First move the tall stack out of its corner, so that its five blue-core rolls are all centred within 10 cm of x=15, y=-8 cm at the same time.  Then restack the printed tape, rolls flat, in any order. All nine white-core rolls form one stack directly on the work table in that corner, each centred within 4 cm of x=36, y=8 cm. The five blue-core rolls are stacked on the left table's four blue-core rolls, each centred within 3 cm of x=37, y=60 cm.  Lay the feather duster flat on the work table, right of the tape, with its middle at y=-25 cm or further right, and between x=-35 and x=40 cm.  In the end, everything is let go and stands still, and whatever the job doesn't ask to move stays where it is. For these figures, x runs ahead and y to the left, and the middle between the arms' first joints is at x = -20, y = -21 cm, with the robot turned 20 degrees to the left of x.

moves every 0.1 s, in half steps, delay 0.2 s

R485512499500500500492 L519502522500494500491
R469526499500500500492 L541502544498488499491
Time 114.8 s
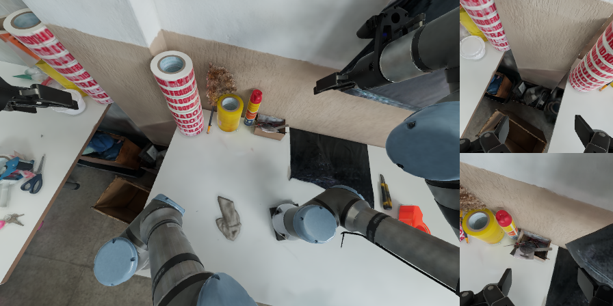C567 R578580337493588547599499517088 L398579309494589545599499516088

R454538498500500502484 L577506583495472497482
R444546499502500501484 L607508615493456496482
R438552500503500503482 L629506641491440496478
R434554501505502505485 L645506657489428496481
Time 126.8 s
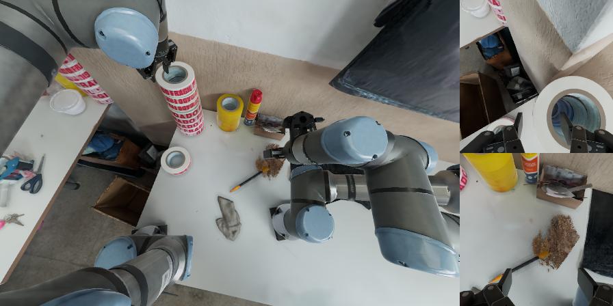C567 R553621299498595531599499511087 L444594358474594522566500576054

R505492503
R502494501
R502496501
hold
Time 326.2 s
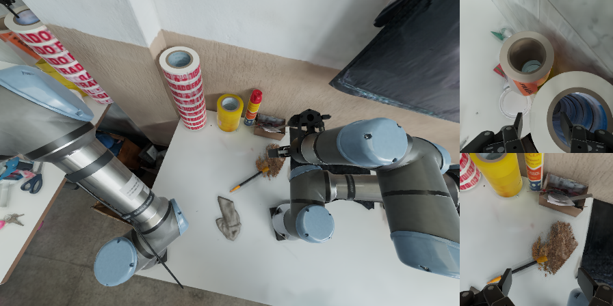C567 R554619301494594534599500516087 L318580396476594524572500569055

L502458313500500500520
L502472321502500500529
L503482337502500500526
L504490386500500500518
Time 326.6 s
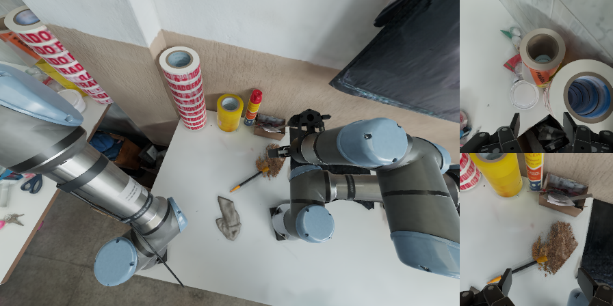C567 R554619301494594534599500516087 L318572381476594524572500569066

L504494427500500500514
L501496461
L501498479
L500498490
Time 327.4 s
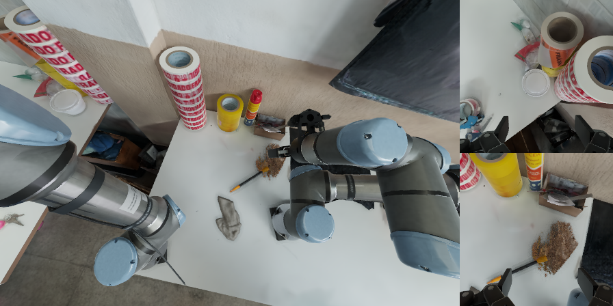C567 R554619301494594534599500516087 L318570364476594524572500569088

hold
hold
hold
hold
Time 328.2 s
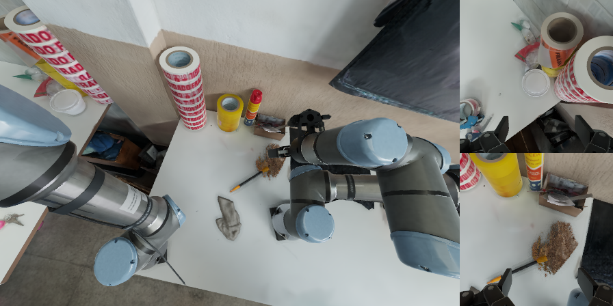C567 R554619301494594534599500516087 L318570364476594524572500569088

hold
hold
hold
hold
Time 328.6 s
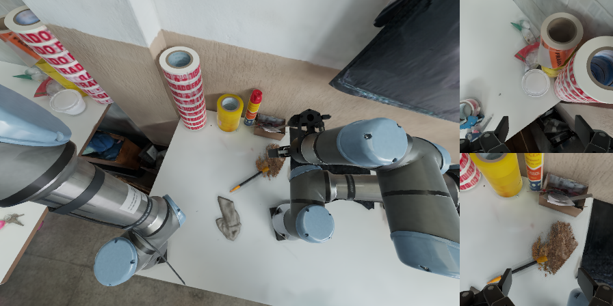C567 R554619301494594534599500516087 L318570364476594524572500569088

done
